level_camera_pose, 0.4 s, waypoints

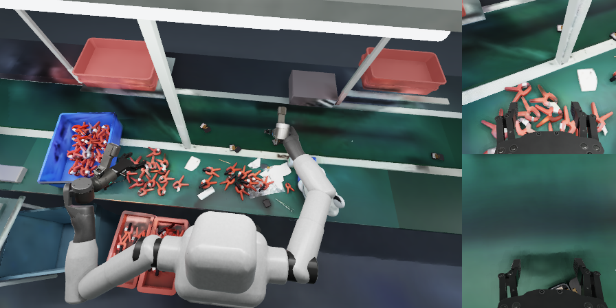R 268 1104 622, 6 87 48, 99 0 -14, 72. L -406 912 376, 39 58 72, 88 -1 -47, 72. Camera 1130, 2 92 40, 100 -2 0
R567776406506587548599500486072 L398728344539558572588499453072

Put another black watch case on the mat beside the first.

R570779399508587549599500485072
